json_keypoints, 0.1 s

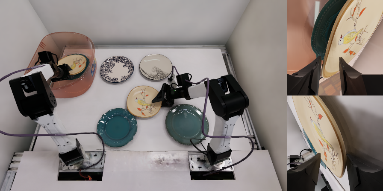R 309 -58 29, 13 80 -58, -13 -56 -81, 46. L 481 451 69, 52 13 -85, 82 22 53, 30. Camera -109 11 854, 49 0 -87, 0 -100 0
{"right": {"points": [293.6, -154.9, 98.0, 313.8, -39.7, 55.5, 305.1, -77.0, 1.6]}, "left": {"points": [419.5, 435.3, 170.7, 501.9, 456.8, 82.6, 460.9, 445.7, 55.8]}}

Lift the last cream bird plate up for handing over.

{"right": {"points": [292.0, -155.7, 94.1, 311.4, -56.5, 28.5, 308.2, -69.9, 11.1]}, "left": {"points": [413.6, 432.4, 163.7, 492.2, 452.8, 71.9, 450.3, 441.6, 47.1]}}
